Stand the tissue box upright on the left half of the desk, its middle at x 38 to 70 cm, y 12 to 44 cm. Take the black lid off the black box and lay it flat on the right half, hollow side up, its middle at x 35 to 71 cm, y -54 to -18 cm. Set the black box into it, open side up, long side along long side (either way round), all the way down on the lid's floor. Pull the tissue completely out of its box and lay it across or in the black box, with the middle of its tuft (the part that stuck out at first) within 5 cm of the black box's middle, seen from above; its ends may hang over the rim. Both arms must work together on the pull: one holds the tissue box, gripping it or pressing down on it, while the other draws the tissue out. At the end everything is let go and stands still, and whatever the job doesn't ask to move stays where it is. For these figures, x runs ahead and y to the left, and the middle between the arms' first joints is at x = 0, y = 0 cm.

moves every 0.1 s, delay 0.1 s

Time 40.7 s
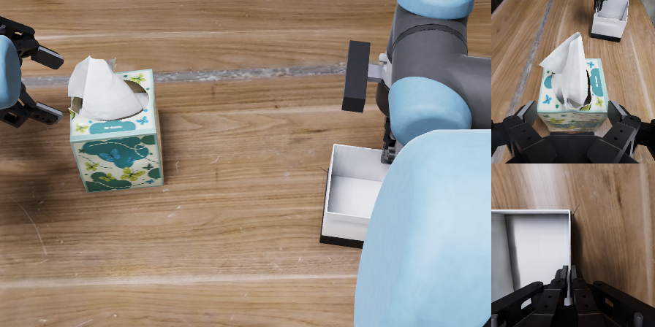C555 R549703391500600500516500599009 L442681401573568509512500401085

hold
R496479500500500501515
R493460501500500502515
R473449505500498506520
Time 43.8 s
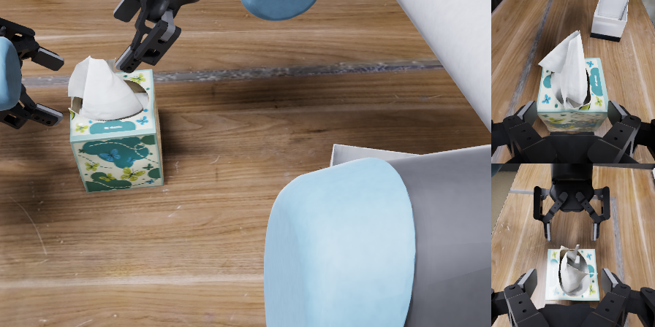C555 R462661403440580492487500599076 L442681401573568509512500401085

R485521498500501500487 L511508501500501501500
R480527497500501500487 L513512501
R480529497499500500476 L514515500
R482527497499500500487 L514516500
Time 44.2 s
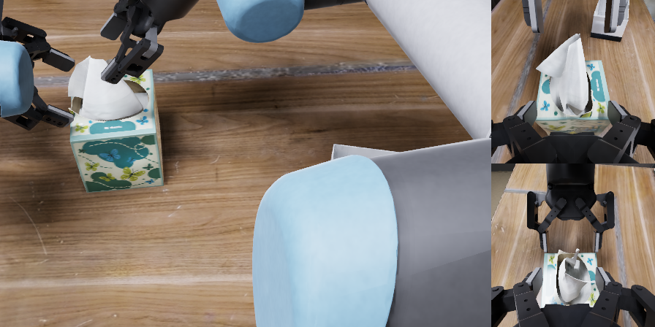C555 R456668403440580493488500599062 L446684402572568509512501401085

R490518498499500499472 L510514500
R494510498500500499483 L507512500
R499504498500500500468 L503509500
R499503498500500500483 L502508500
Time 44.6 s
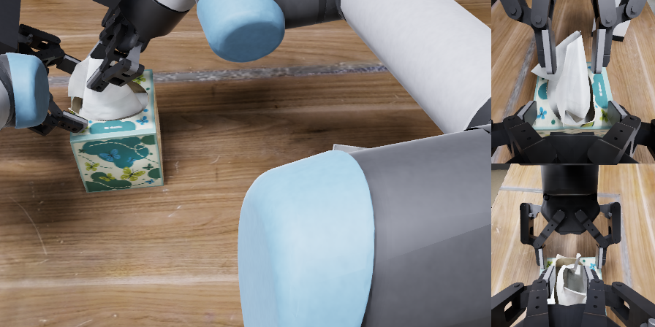C555 R453672402440580493488500599033 L449686402572568509512501401085

R500503499499500500473 L501508499
R500502499499500500481 L501508499
R501502499500500500478 L502508499
R501501499500500500478 L502508500
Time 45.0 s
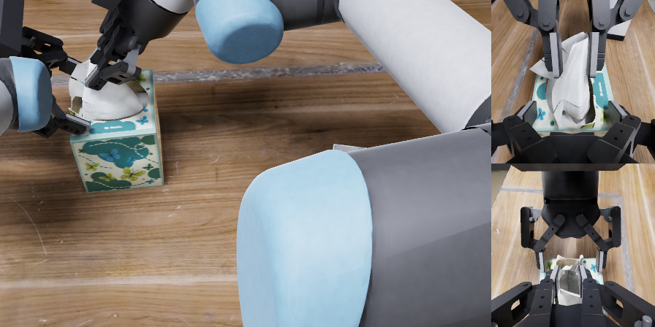C555 R452673402440580493488500599022 L449687402572568509512501401085

R501501500500500500478 L501507500
L500506499
L500505499
L500505499
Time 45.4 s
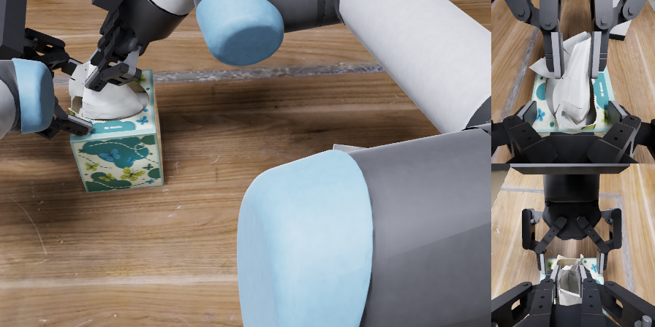C555 R453673402440580493488500599022 L450688402572568509512501401085

L500505500
L500503500
L499503500
L499503500
L499503500
L499503500
L499503500
L499503500
R500492500 L499503500
R500485500 L499503500
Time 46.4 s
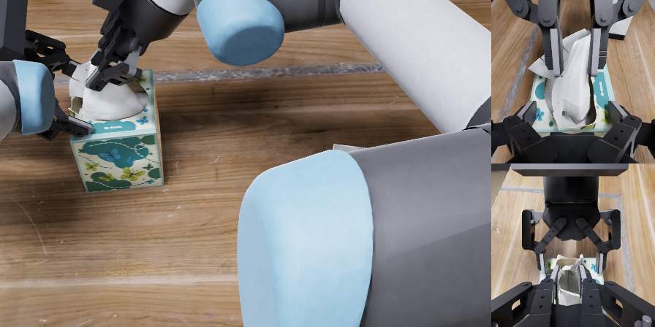C555 R453673402440580493488500599021 L450688402572568509512500401085

R500467500 L499503500
R500454500 L499503500
R500440501 L499503500
R500438501 L499503500
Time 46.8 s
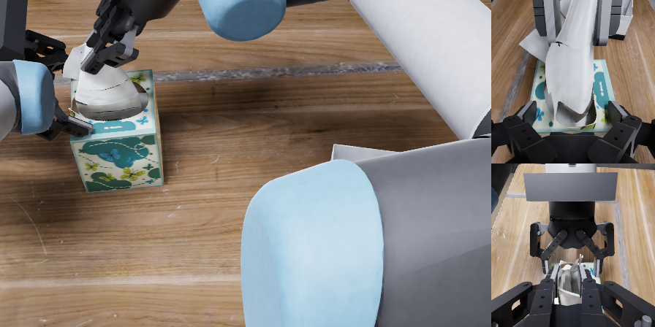C555 R453663402440580492488501599021 L450688402572568509512500401085

R501435501 L499503500
R501435500 L499503500
R520447494501502494490 L499503500
R537461489500504488490 L499503500
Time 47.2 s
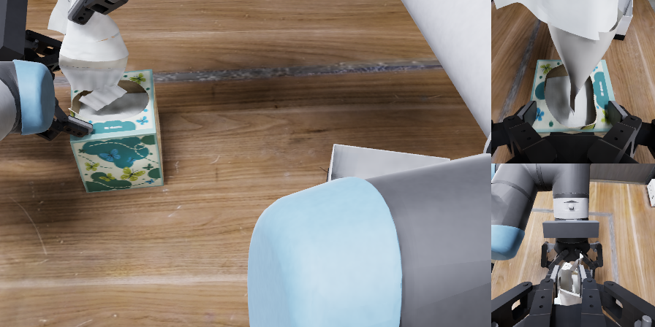C555 R454640402441580492489501599021 L450688402572568509512500401085

R558488483500506482490 L499503500
R564506481499506481490 L499503500
R570520479500506479490 L499503500
R570520479499506479490 L499503500
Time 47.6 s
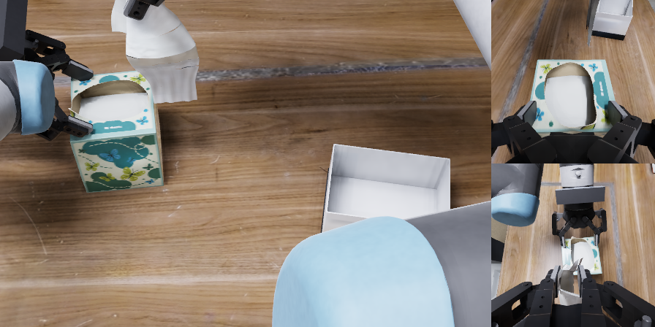C555 R476640396461592495496504600021 L450688402572568509512500401085

R570521479499506479490 L499503500
R569521479499506480490 L499503500
R569522479499506479490 L499503500
R569521479500506479490 L499503500
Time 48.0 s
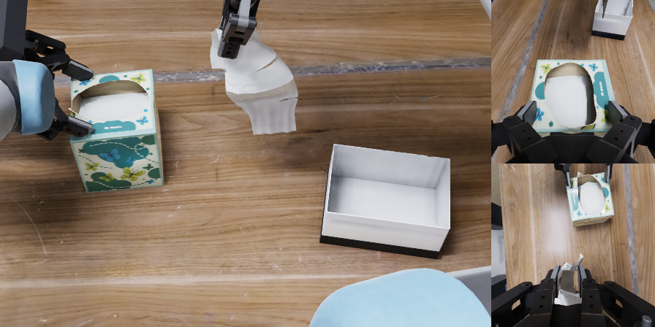C555 R502649390486599497504504600021 L450688402572568509512500401085

R570521479499507479490 L494497499
R570522479500507479490 L488492499
R564520481499506481490 L478483498
R557518483500505483490 L473476499
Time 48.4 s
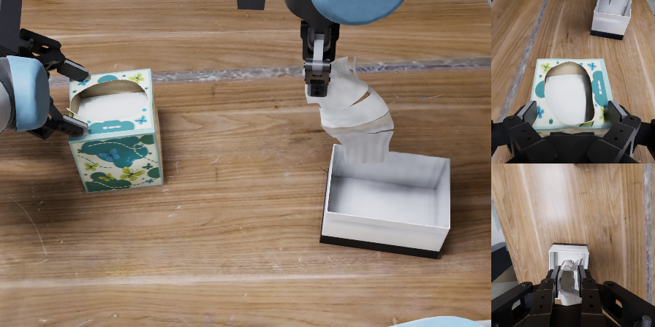C555 R524657384509600496512503599021 L448687401572569508511499401085

R541511488500504488490 L474475499
R529507491500503491490 L479478500
R513501496500501496490 L488487500
R506499498 L494491501
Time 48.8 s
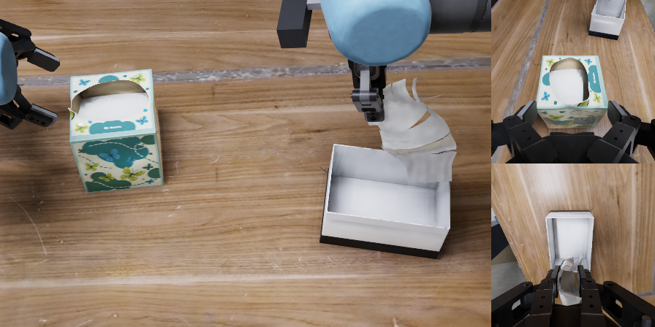C555 R539662380524597495517501599021 L439680401572569508511499401085

R500498500 L499495501
R500498499 L499496501
R500498499 L499496501
L499496501
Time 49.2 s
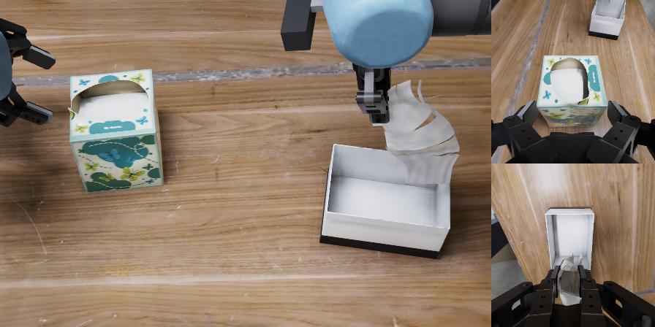C555 R539661380524597495517501599021 L439680401572569508511499401085

L499497501
L499498500
hold
hold
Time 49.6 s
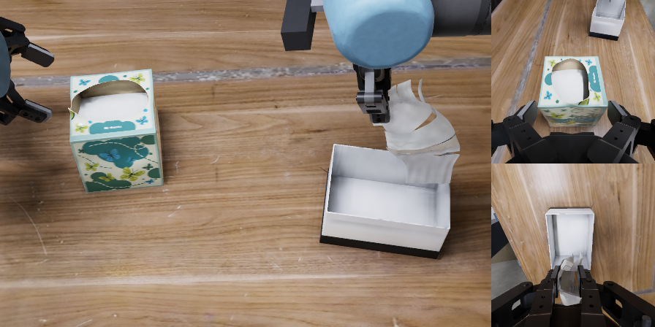C555 R539661380524597496517500599021 L439679401572569508512500401085

hold
hold
R501507500
R502515500
R505532499
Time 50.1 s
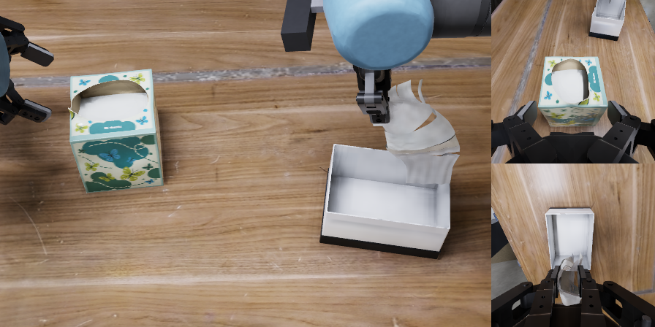C555 R539663380524597496517500599021 L439679401572569508512500401085

R507544499
R509555499
R509558499
R509558499499499500490
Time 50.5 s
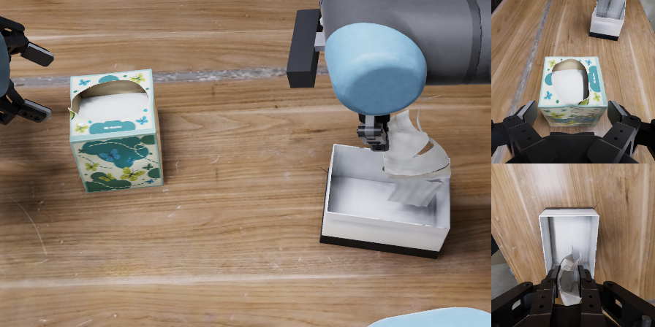C555 R541677380524597496517500599021 L439679401572569508512500401085

R509556498
R510549498
R510544498
R509533499
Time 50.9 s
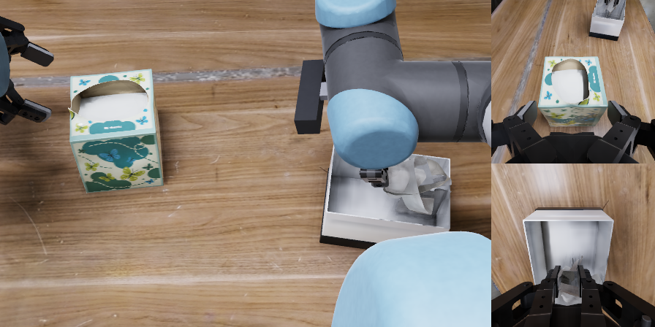C555 R545697379524597496516500599020 L439679401572569508512500401085

R507527499
R504515499
R502508499
R501502499
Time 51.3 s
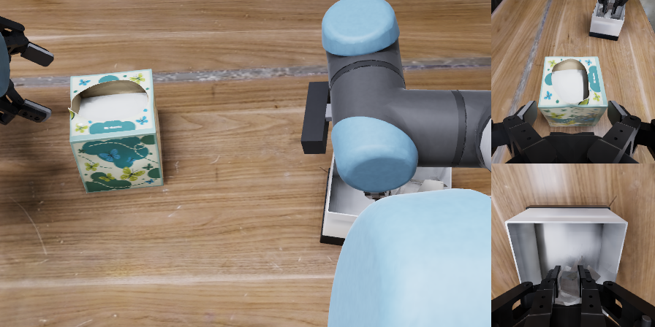C555 R546704379524597496516500599020 L439679401572569508512500401085

R501502499
hold
hold
hold
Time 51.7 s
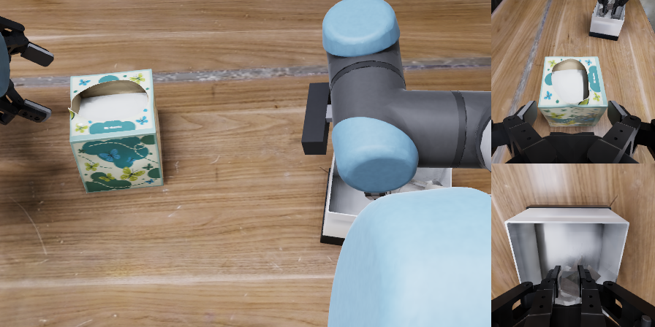C555 R546704379524597496516501599020 L439679401572569508512500401085

hold
R500499500
hold
R500497500500500500516
R500496501501500500516
R500480501501500500534
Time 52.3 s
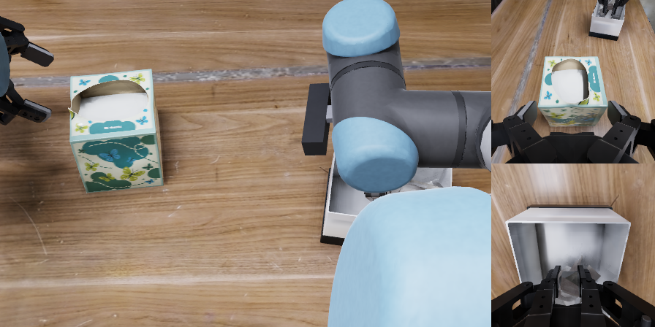C555 R546704378524597495516501599028 L439679401572569508512500401085

R500465502501500500526
R500449502501500500529
R500445502501500500517
R500454502501500500518
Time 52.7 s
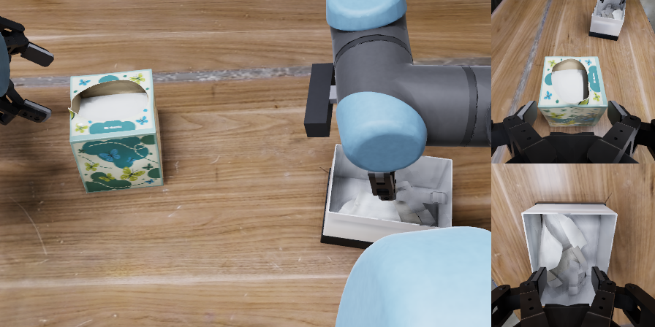C555 R547690378524597495516501599066 L439679401572569508512500401085

R500466502501500500506
R500483501
R500490501
R500496501
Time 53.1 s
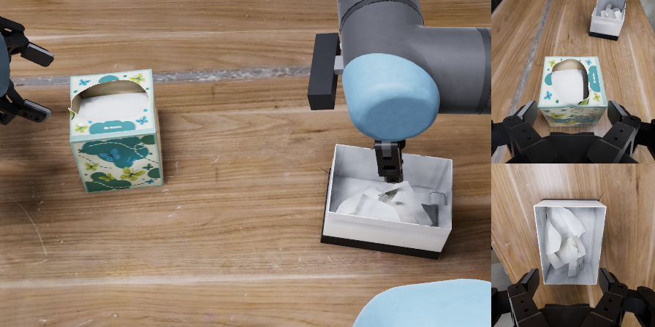C555 R547683378524597495516501599072 L439679401572569508512500401085

R500497502
R500497502
R500497501
hold
hold
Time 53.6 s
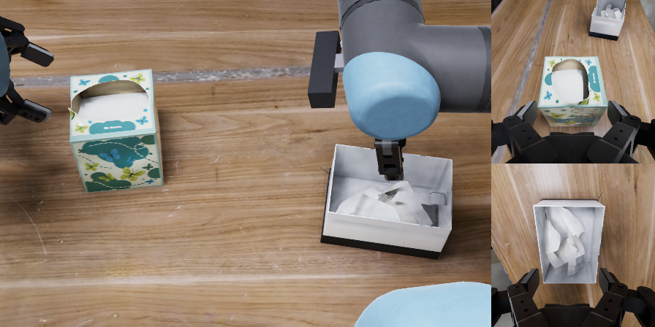C555 R547682379524597496516500599072 L439679401572569508512500401085

hold
hold
hold
hold
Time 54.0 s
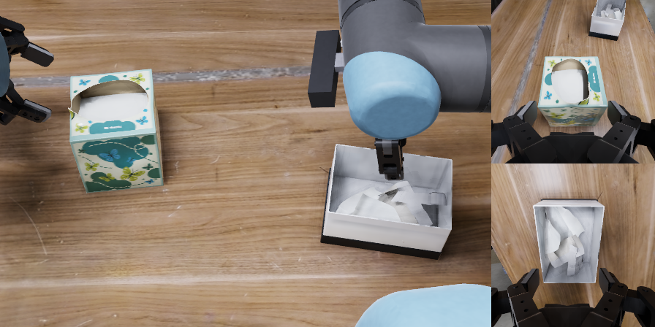C555 R547682379524597496516500599072 L439679401572569508512500401085

hold
hold
hold
hold
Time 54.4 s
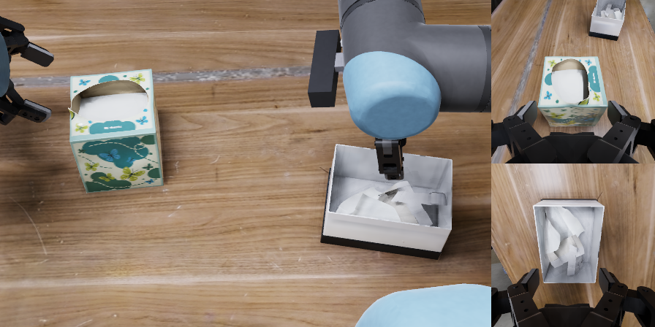C555 R547682379524597496516500599072 L439679401572569508512500401085

hold
hold
hold
hold
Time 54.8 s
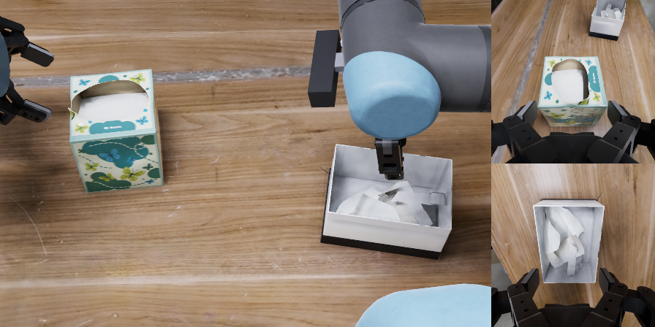C555 R547682379524597496516500599072 L439679401572569508512500401085

done
